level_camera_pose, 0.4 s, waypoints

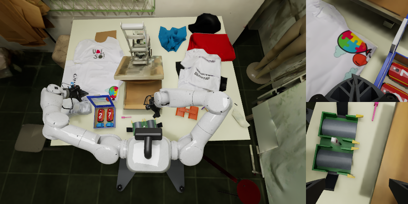R -14 1088 295, -29 95 -7, -28 -1 96, 77. L -533 1099 439, 47 82 32, 56 0 -83, 0. Camera 1343, -1 95 32, 100 1 0
R496772324471595493472499596077 L367775360547582532556500417000

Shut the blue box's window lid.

R496772324471595493473499596078 L368778354547582532556500417000
